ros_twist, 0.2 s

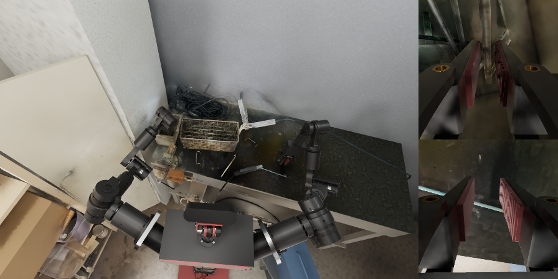R 438 -429 92, -2 3 -100, -2 -100 -2, 25. L 599 308 47, 21 6 -98, -36 -92 -14, 14. Camera -187 6 1314, 52 2 -85, 7 -100 2

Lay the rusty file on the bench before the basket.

right_twist: {linear: {x: 0.000, y: 0.000, z: 0.000}, angular: {x: 0.00, y: 0.00, z: 0.00}}
right_gripper: {position: 0.025}
left_twist: {linear: {x: 0.001, y: 0.001, z: -0.002}, angular: {x: 0.06, y: 0.00, z: 0.00}}
left_gripper: {position: 0.001}
